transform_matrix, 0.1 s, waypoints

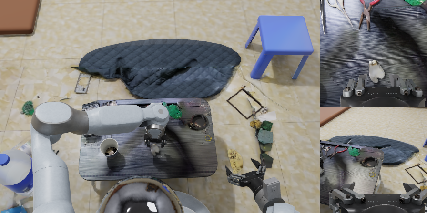R 296 -335 450, 78 20 -59, 25 -97 0, 102. L 425 -27 308, 0 0 -100, -7 -100 0, 48. Camera -40 -24 1542, 47 -2 -88, -4 -100 0
right matrix: 0.572 0.251 0.781 0.296 0.146 -0.968 0.204 -0.335 0.807 -0.002 -0.590 0.450; gripper: 0.102
left matrix: 0.997 -0.072 0.000 0.425 -0.072 -0.997 -0.001 -0.027 0.000 0.001 -1.000 0.308; gripper: 0.048

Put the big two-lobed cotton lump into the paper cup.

left matrix: 0.997 -0.076 -0.004 0.423 -0.076 -0.997 -0.003 -0.025 -0.004 0.004 -1.000 0.280; gripper: 0.049
